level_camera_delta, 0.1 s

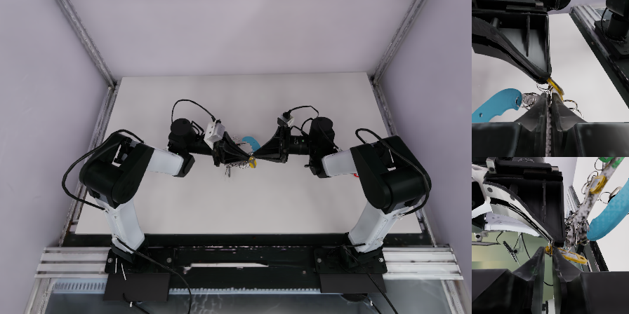R 50 685 399, -99 6 13, 7 99 8, 3. L 7 689 391, 98 -4 -18, -18 -1 -98, 2. Camera 853, -3 87 49, 100 3 0

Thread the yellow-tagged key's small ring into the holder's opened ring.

R498501502497503504497 L499501502499499500498
